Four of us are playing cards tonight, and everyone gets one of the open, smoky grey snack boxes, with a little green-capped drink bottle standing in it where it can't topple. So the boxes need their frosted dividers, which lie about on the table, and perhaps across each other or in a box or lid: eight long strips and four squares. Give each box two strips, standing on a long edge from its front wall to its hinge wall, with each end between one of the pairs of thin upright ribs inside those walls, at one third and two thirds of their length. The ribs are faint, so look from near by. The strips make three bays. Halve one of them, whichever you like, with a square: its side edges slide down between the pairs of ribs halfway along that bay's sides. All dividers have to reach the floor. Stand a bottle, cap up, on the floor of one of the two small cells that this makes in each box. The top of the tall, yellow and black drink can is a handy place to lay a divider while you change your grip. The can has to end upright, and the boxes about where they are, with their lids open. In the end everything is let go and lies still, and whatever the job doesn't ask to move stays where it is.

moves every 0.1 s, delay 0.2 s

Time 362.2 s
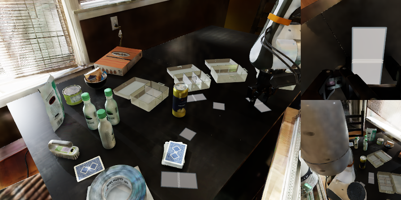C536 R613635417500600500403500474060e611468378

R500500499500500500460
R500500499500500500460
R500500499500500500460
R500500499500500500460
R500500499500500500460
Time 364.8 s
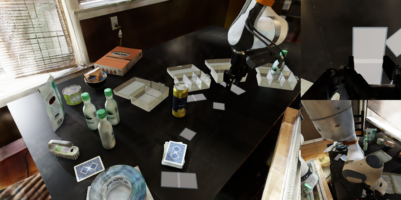C536 R583619428498600502416500446051e600460366

R464478501498493498490
R463477498497492497490
R458475496497491497490
R466478496498493497490
R465477492498493497490
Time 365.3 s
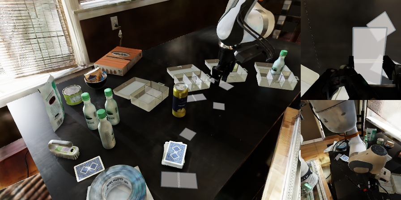C536 R569614430498600502423499437051e597459363

R465477488498492497490
R461475485498491497490
R469478487498493497490
R469477483499493496490
R469477480499492496490
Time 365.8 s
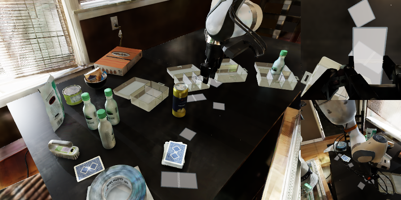C536 R555608427497600501431499428051e594457360

R465476477499491496490
R472478480498493497490
R471477479499493496490
R471477479499493496490
R470477478499492496490
